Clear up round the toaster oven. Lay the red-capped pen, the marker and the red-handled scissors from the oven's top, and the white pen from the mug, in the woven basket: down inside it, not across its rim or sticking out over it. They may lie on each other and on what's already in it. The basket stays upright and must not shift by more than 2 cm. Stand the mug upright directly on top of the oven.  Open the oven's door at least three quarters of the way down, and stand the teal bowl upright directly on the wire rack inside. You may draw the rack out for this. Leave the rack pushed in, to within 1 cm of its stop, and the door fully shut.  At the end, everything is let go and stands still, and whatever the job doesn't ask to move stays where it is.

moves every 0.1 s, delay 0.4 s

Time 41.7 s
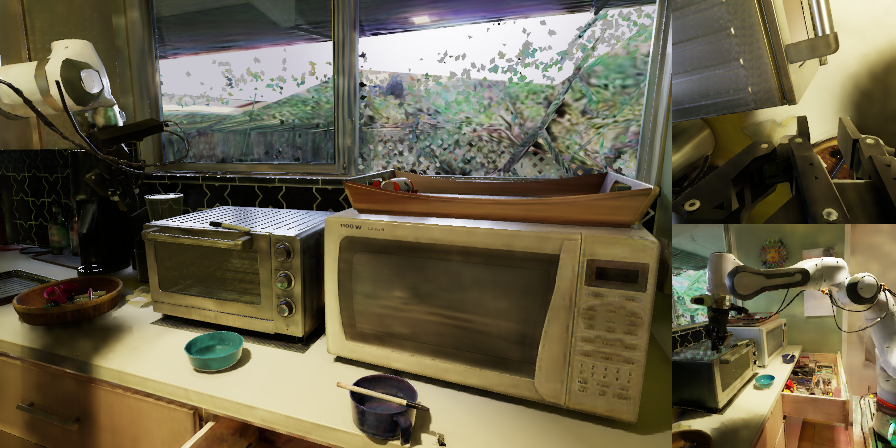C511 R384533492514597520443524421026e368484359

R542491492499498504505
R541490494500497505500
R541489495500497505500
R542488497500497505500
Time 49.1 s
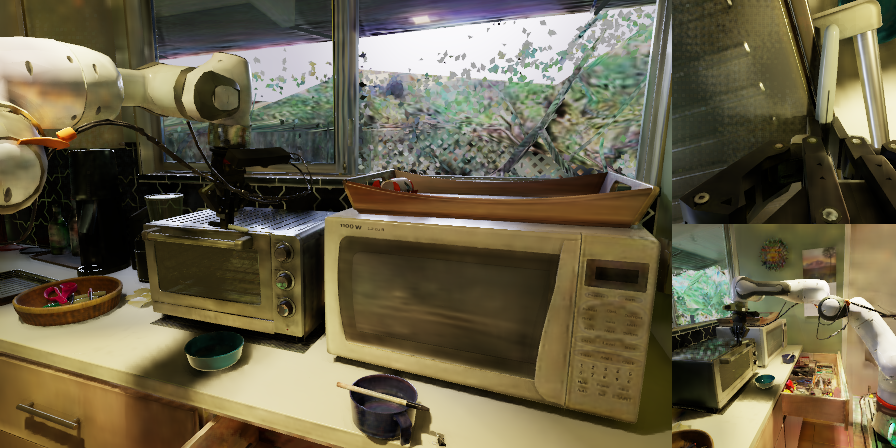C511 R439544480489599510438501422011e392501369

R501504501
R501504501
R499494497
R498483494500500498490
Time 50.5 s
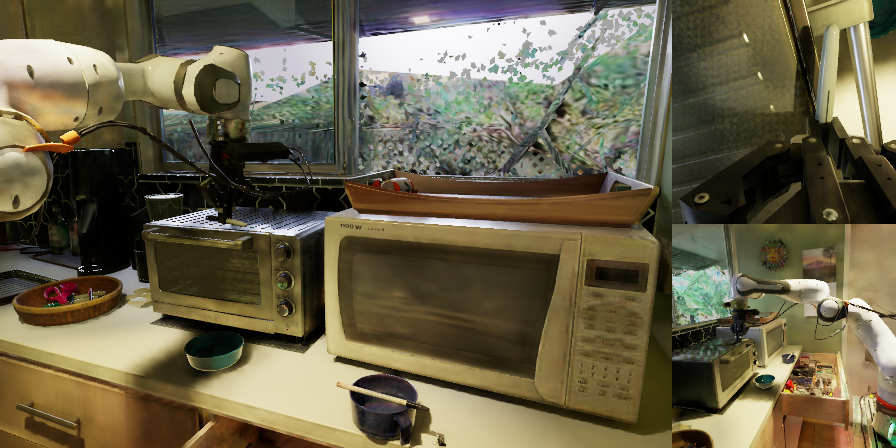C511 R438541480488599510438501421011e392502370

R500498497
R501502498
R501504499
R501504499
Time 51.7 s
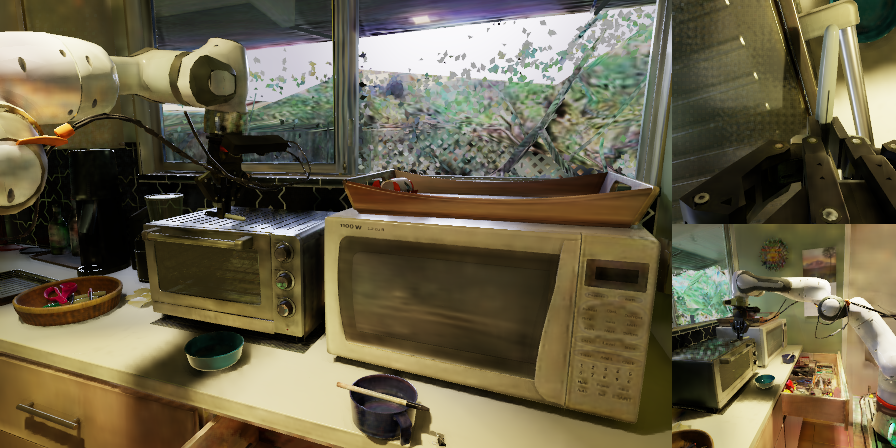C511 R437538478490599509438501422011e392501369

R501500502
R501501502
R501501502
hold
hold
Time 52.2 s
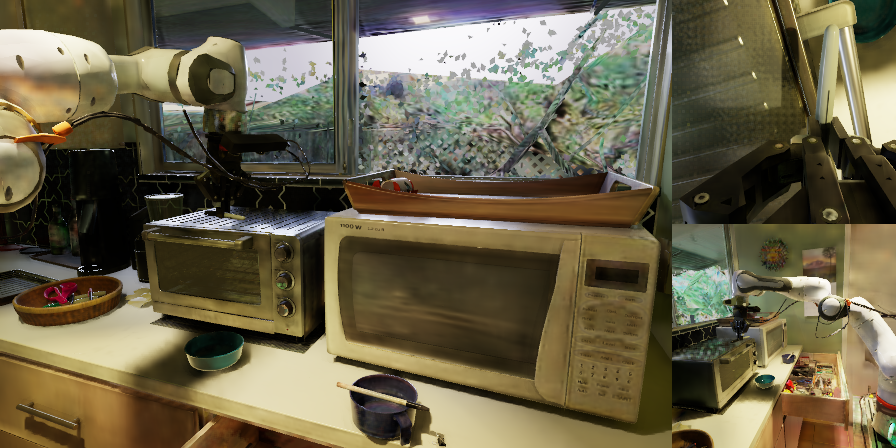C511 R437537478491599509438501422011e391500369

hold
R487500504
R473500506
R459499508
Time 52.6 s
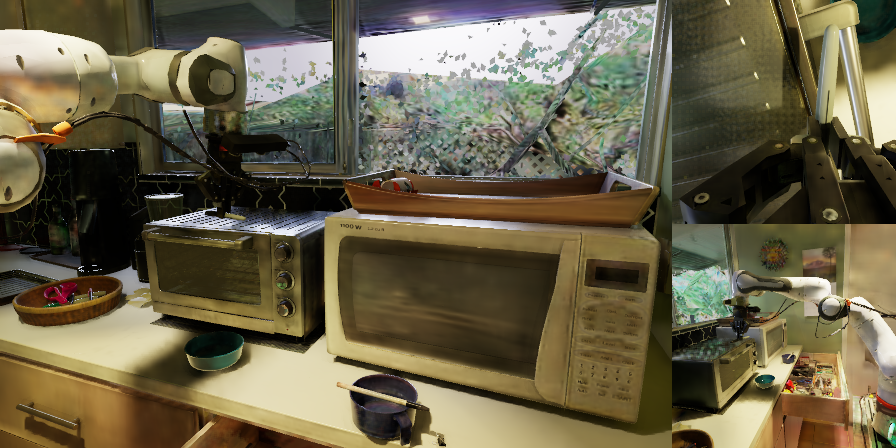C511 R438538479491599510438502422011e391500369

R450498508
R446497507
R447497506
R448498505500502501490
R449499505
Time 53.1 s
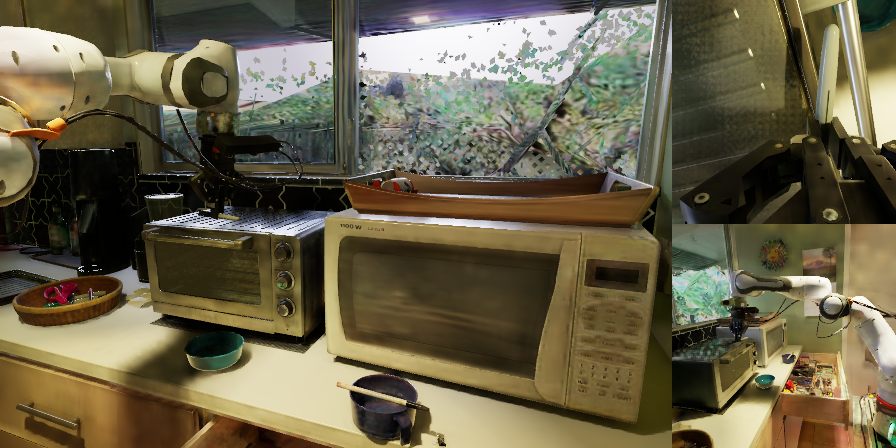C511 R430538482491599510439503421011e388498368

R449499505
R449499506
R449499506
R449498507
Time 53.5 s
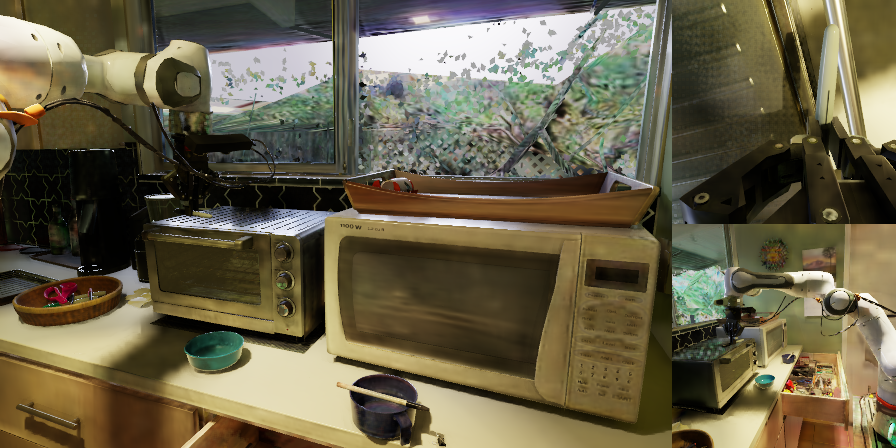C511 R415537485491599510438503421011e383493367

R450498507
R451498508
R451498508500502501490
R452498509
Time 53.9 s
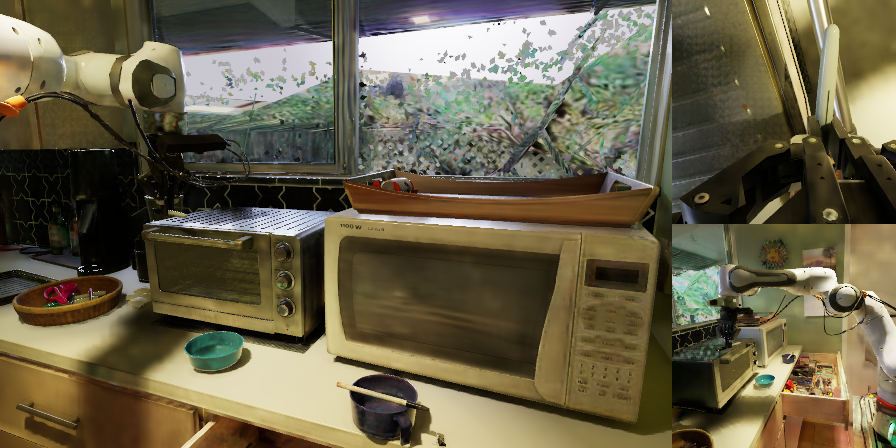C511 R398537488491599510438502421011e377491366

R452498509
R453499509
R453499510
R454500511
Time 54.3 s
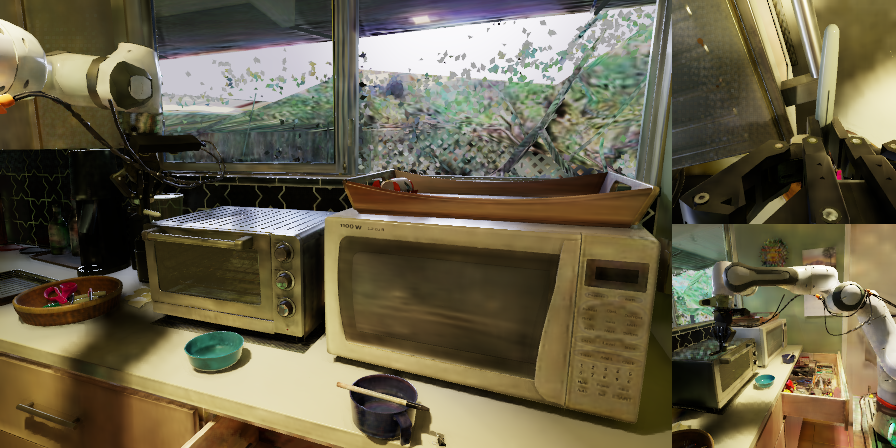C511 R383537491489599510438501422011e373490366

R454503512500502498490
R455506514
R455509515
R456514517
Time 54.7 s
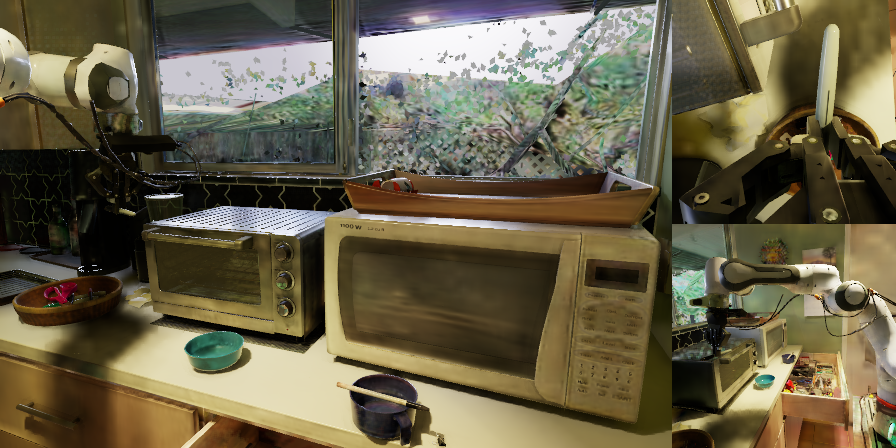C511 R368537493489599510438501422011e369490367

R458518518
R459521518
R461526518500502500490
R463529517
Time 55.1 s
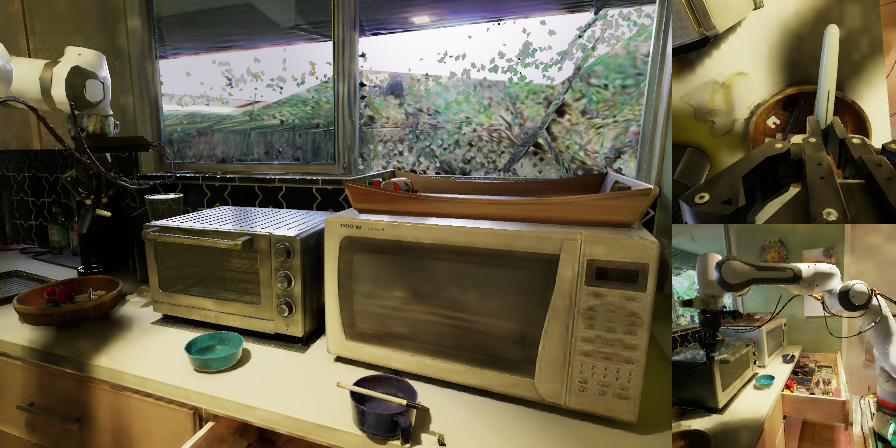C511 R354539495490599510437502422011e365491369

R465532517
R467535515
R469537514
R470539513
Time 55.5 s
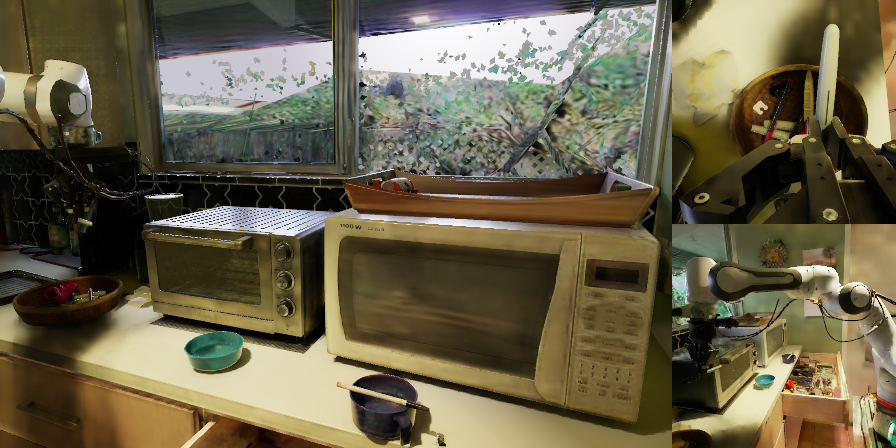C511 R343545498490599510437501422011e362493372

R471539513500502500490
R471540513
R471539513
R471540513
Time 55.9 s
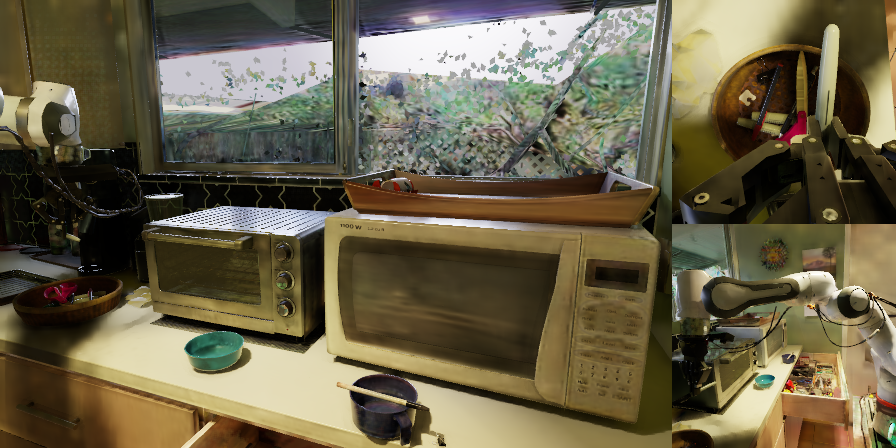C511 R333558501490599510437501423011e359497376

R471540513
R471540513
R474540512
R477540512
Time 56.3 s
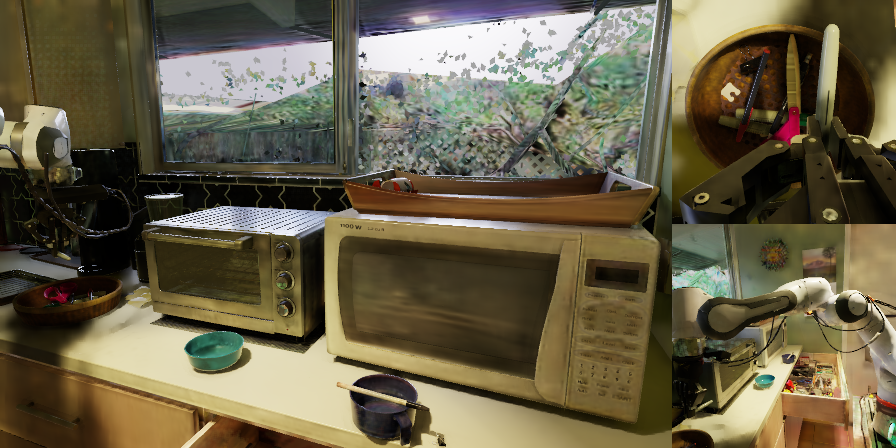C511 R324570503490599509436501423011e357501379

R483540511
R488538510
R493529508
R496524507
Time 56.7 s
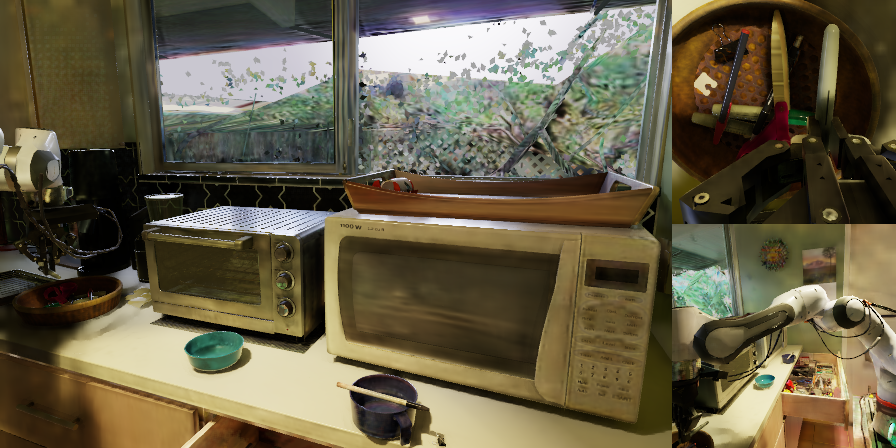C511 R317580505489599509436500423011e355505382

R497521506
R498519506
R498517505
R498516505
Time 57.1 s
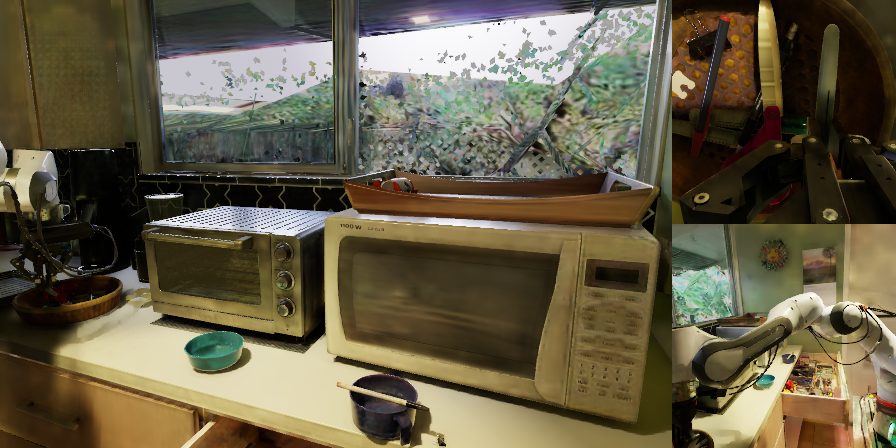C511 R314591506489599509436500423011e354509385

R498514505
R498513505
R498512505
R498512504
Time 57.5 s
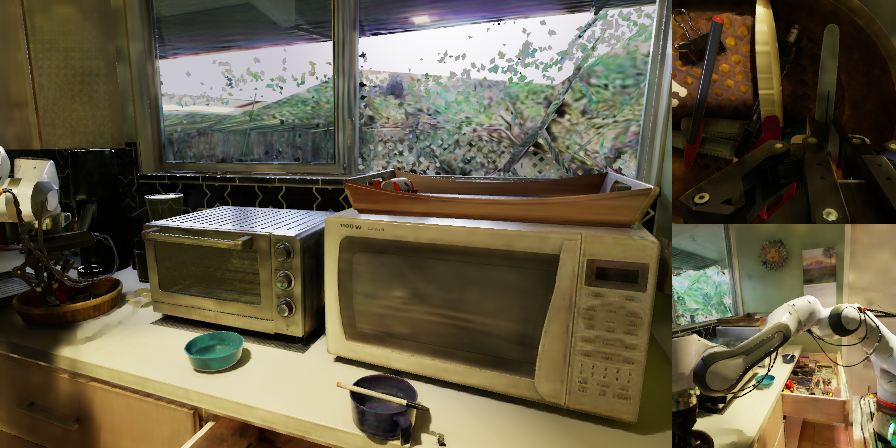C511 R314595506489599509436500423011e354510386

R498510504
R498508504
R499505505
R499504505
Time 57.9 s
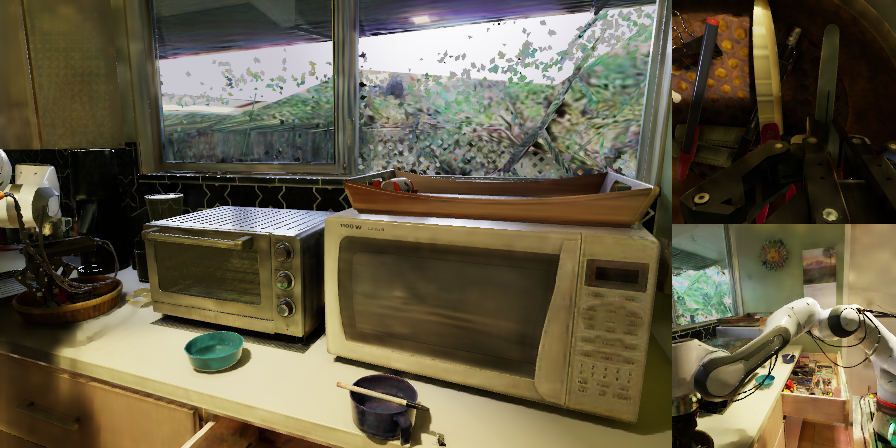C511 R314598506489599509436500423011e354511386

R498503505
R498502504501502500514
R498500504500501500512
R500499504500501500512
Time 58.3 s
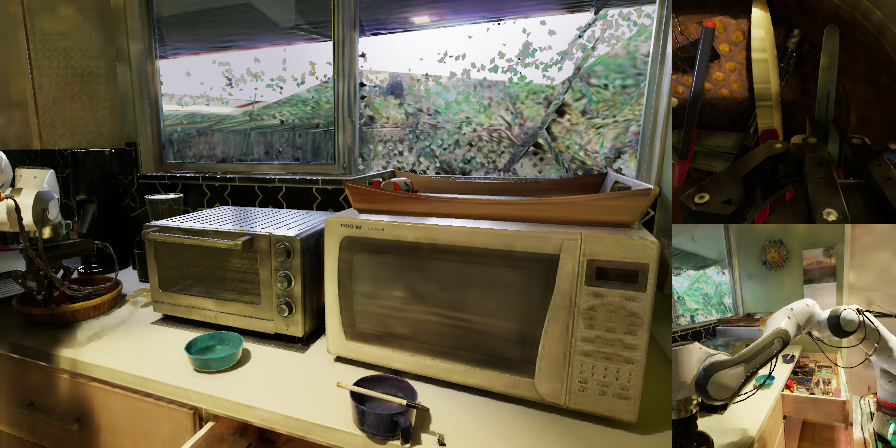C511 R314600506490599509436501423011e354511386

R500499503
hold
hold
hold
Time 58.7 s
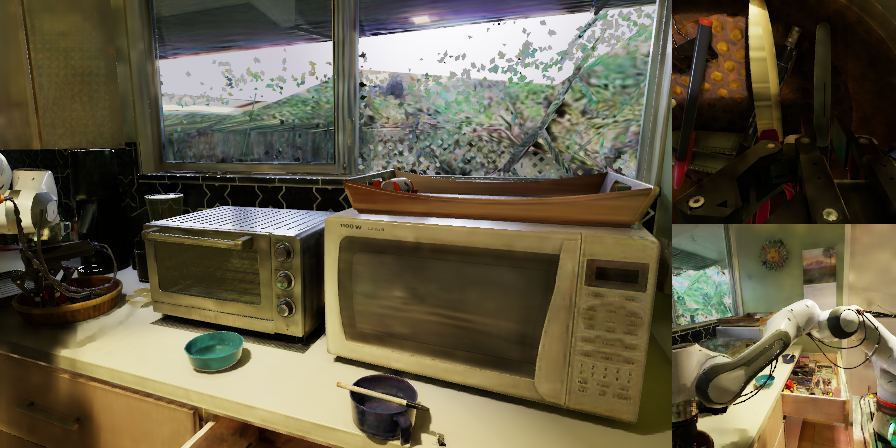C511 R314600507490599510435502424024e353512387

R501500498
R501499498
R501499498
hold
